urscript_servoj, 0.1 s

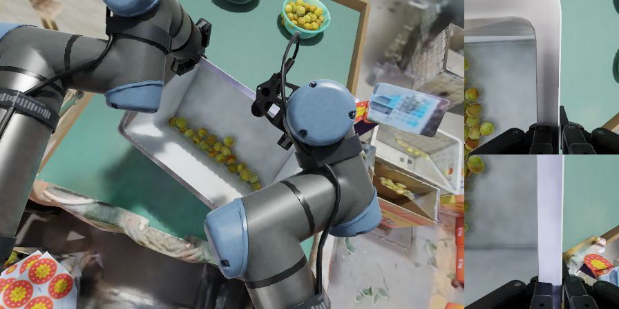R joints -50 -120 -57 -76 63 -36, 753 -11 370, 49 -19 -85, 80 -28 53, 8. L joints -79 -122 -56 -64 74 -64, 849 258 366, 49 -19 -85, 80 -29 53, 8. Camera 426 145 858, 38 -6 -92, 26 -95 16
servoj([-0.8772, -2.0900, -0.9957, -1.3340, 1.0962, -0.6203]) # right
rq_move(232) # right
servoj([-1.3731, -2.1351, -0.9849, -1.1116, 1.2942, -1.1131]) # left
rq_move(232) # left

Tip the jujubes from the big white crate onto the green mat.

servoj([-0.8829, -2.0929, -1.1092, -0.9807, 0.9431, -0.8231]) # right
rq_move(254) # right
servoj([-1.3628, -2.0963, -1.1678, -0.7022, 1.2379, -1.2654]) # left
rq_move(255) # left
